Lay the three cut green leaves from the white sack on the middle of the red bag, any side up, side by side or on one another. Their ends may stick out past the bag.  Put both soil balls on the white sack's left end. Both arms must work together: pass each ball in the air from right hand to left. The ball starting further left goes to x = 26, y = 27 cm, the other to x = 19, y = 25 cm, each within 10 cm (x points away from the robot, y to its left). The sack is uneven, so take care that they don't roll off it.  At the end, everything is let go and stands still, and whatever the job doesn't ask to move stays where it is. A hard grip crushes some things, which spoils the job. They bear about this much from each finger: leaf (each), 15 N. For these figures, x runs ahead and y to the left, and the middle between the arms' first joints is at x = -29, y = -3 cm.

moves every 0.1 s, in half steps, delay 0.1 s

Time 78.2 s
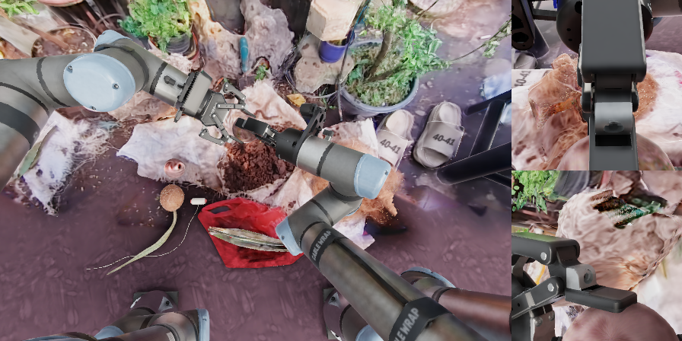C575 R494619311423537551545589504069 L498618307582550473456526414069

R500500500500500500513 L504502498
R500500500500500500513 L504502498
R515492489500500500509 L489508507
R529486480 L473514517500498500490
R558472462 L443528531499492502490
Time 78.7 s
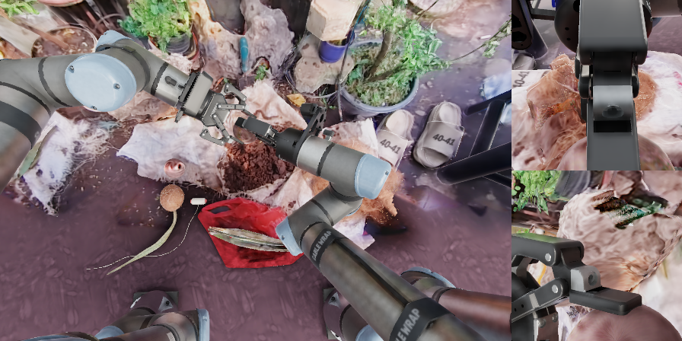C575 R494618311422537551545589504082 L498619307582550472455526414069

R583462447 L417538540497484503490
R608450436 L379550542491460508490
R623440431 L351562537484438513490
R629436430 L325568531477414518490
R629436430 L309570528473396519490
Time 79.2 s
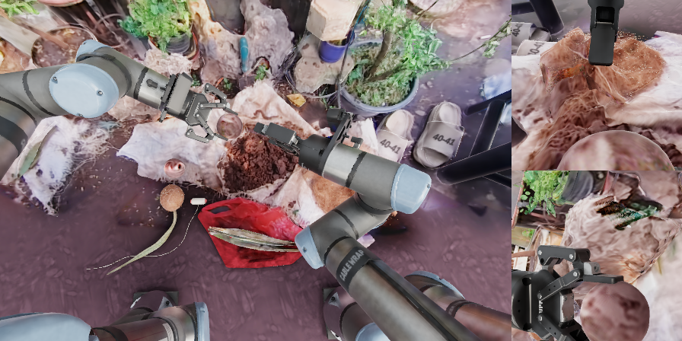C575 R509610303422537551545589504082 L482626313584552485471520406069

R608446442 L299574522472384521490
R589456452 L293574520469376521490
R560472469 L292576519469374521490
R537484481 L291576516469374521490
R520494488 L314582514472382521490
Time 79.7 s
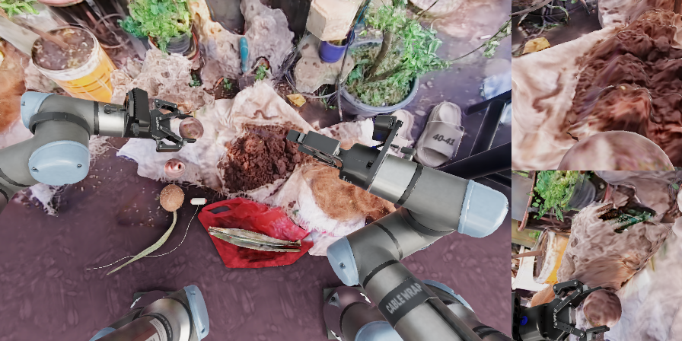C575 R522603296422537551545589504082 L455636317575562522524506403069

R509500495 L335588513475388521490
R505502497 L373600511476398519490
L406612510479406516490
L434612507483420514490
L454608506484430513490
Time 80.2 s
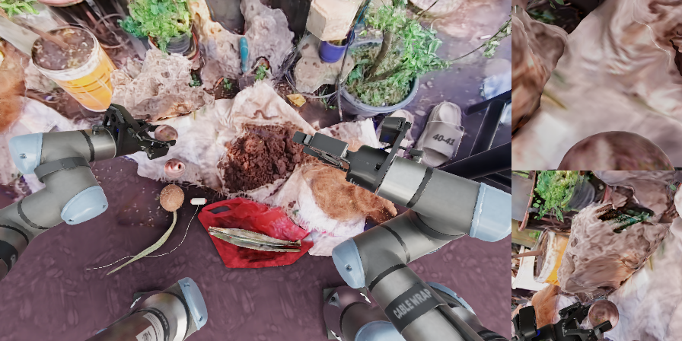C575 R524603295423537551545589504082 L432651319547574548572499430069

L473588504489450509490
L483572502492466506490
L492558501496480505490
L496548502499490502490
L497534500
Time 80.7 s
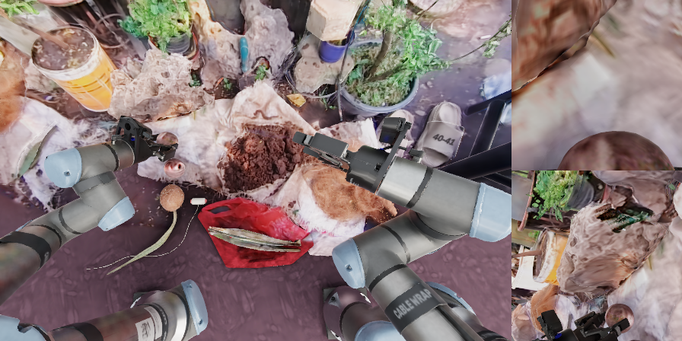C575 R524603295423537551545589504082 L427664319530579554587500451069

L500522500
L500512500
L500508500
L500504500
hold
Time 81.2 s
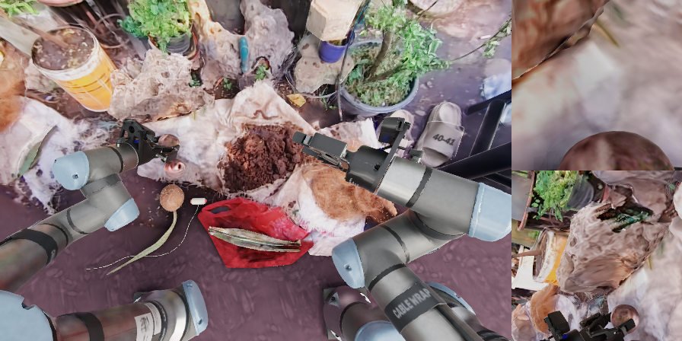C575 R524603295423537551545589504082 L427667319530579554588500452069

hold
hold
hold
L500500500500500500516
L500500500500500500516
L500500500500500500516
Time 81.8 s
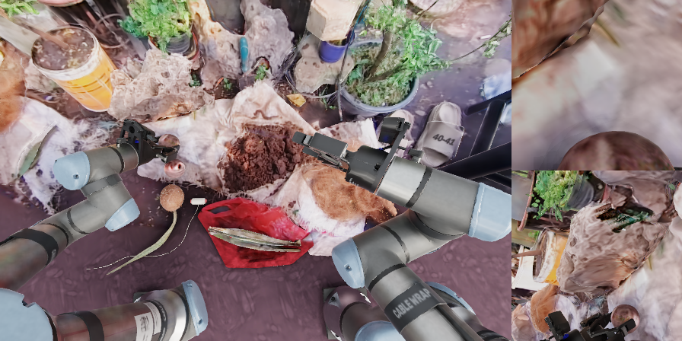C575 R524603295423537551545589504082 L427667319530579554588500452069

L500500500500500500516
L496484492500500500515
L491466482
L483434467
L476406457
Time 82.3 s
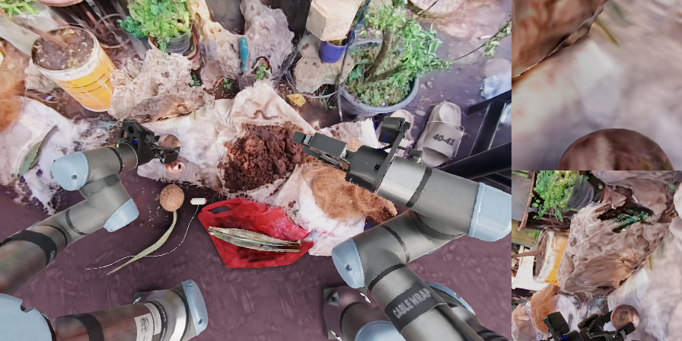C575 R524603295423537551545589504082 L426665318530579554588500452085

L470378446
L468356439
L468350439
L469348443
L474370453
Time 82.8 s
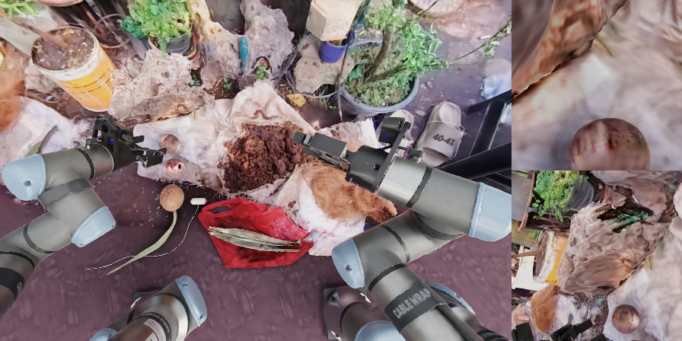C575 R524603295423537551545589504082 L422646310530579554588500452085

L480392462
L488426474
L492454485
L495474493
L497486497
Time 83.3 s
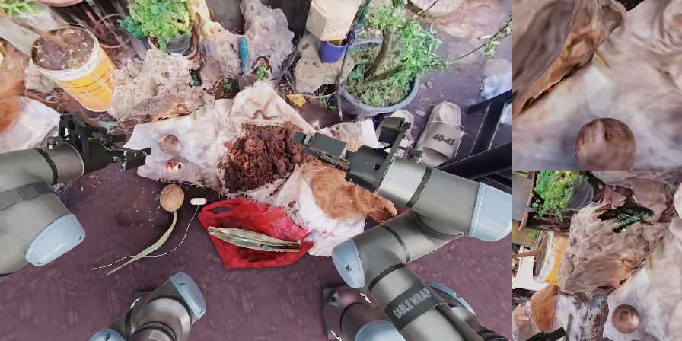C575 R524603295423537551545589504082 L420634305530579554588500452085

L497490500
L499494502
L499494502
hold
hold
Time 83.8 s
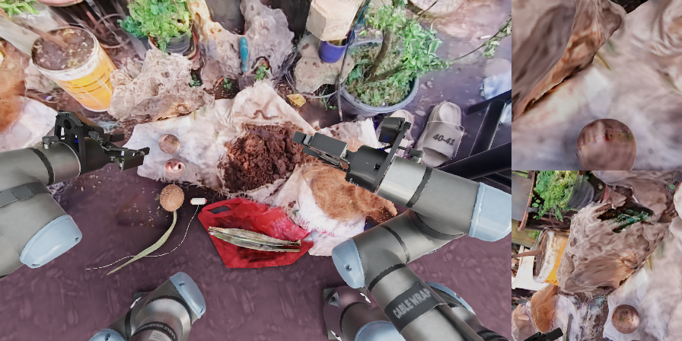C575 R524603295423537551545589504082 L419633305530579554588500452085

hold
hold
hold
hold
hold
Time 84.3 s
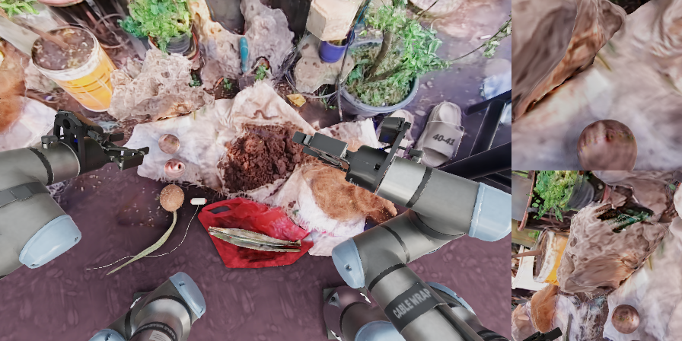C575 R524603295423537551545589504082 L419632305530579554588500452085

hold
hold
hold
hold
hold
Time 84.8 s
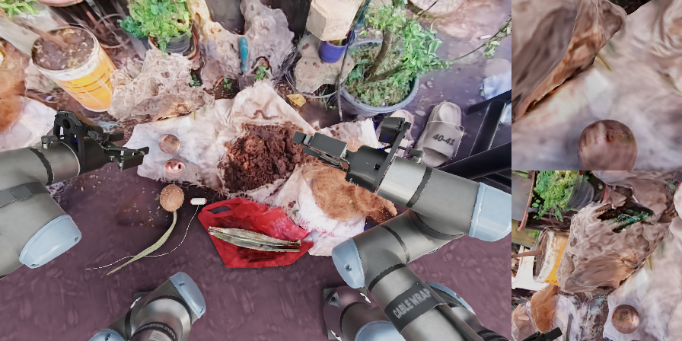C575 R524603295423537551545589504082 L419632305530578554588500452085

hold
hold
hold
hold
hold
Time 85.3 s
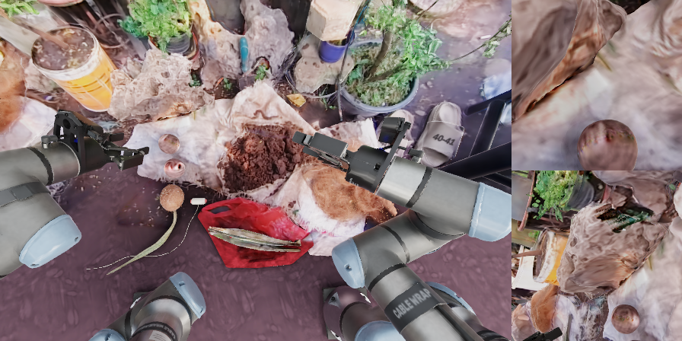C575 R524603295423537551545589504082 L419632305530578554588500452085

done
